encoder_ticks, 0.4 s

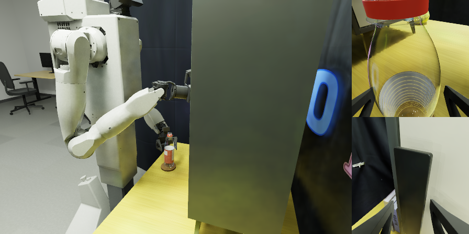R joints 5 -5 26 132 -1 -43 5, 486 52 517, 83 54 -15, 55 -84 0, 47. L joints -38 37 -14 -99 15 -28 29, 254 171 127, 57 -79 -21, -81 -58 -1, 89. Camera 699 -896 758, -33 88 -34, 94 35 0
2110,1986,2350,3546,2032,1558,2102,47,1612,2466,1887,921,2213,1733,2379,89

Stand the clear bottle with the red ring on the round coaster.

2146,1956,2332,3596,2017,1551,2126,48,1549,2510,1926,897,2247,1702,2383,90
